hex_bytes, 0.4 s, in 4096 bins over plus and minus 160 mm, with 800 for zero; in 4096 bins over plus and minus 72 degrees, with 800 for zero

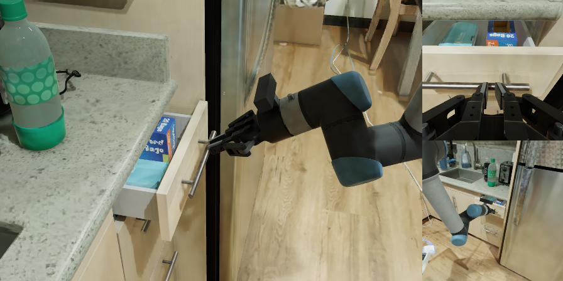R 15 585 767, -83 53 16, 19 0 98, 14. Camera 511, 0 60 80, 100 0 0

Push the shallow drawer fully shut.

94E8229D67FF7FC804D73
